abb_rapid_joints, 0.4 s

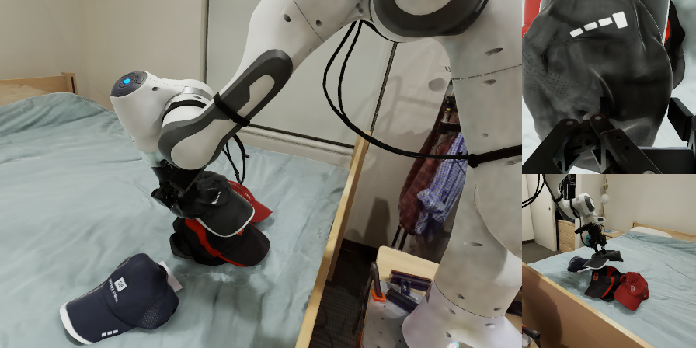R joints 3 27 5 -107 -39 126 36, 630 -16 183, 4 -48 -88, 5 88 -48, 59. Camera 193 529 578, 36 -84 -42, -90 -43 10
MoveAbsJ [3.0,26.9,4.9,-107.1,-39.0,125.5,36.0], vmax, fine, tool0;
g_MoveTo 59.0;

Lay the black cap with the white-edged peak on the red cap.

MoveAbsJ [-3.8,16.6,5.3,-113.3,-31.7,131.0,24.9], vmax, fine, tool0;
g_MoveTo 19.3;
